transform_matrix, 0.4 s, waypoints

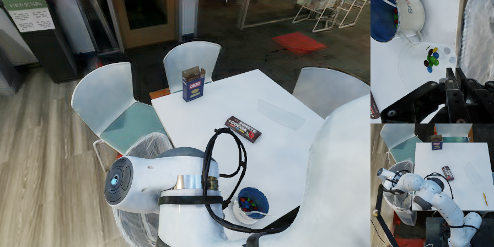R 429 437 111, -1 -48 -88, -2 88 -48, 8. Camera 286 562 672, 59 -29 -76, -43 -90 2
matrix: -1.000 -0.019 -0.009 0.429 -0.012 0.875 -0.483 0.437 0.017 -0.483 -0.875 0.111; gripper: 0.008

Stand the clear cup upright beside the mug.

matrix: -1.000 -0.012 0.002 0.375 -0.011 0.874 -0.487 0.436 0.004 -0.487 -0.874 0.112; gripper: 0.007
